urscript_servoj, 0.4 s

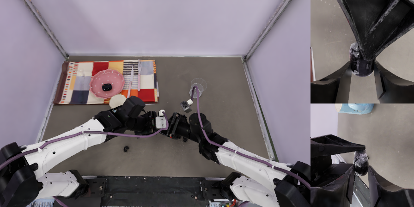R joints 38 74 26 23 -18 59, 227 -23 132, 47 78 -41, 12 -51 -85, 25. L joints -45 86 55 -21 23 36, 232 13 118, 13 -67 -73, -99 -7 -11, 40. Camera 12 -10 801, 45 1 -89, 1 -100 0
servoj([0.6608, 1.2910, 0.4513, 0.4040, -0.3211, 1.0218]) # right
rq_move(183) # right
servoj([-0.7873, 1.4977, 0.9671, -0.3710, 0.3943, 0.6201]) # left
rq_move(141) # left

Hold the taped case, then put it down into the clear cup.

servoj([0.6599, 1.2924, 0.4505, 0.3987, -0.3190, 1.0157]) # right
rq_move(228) # right
servoj([-0.7873, 1.4977, 0.9671, -0.3715, 0.3943, 0.6191]) # left
rq_move(83) # left
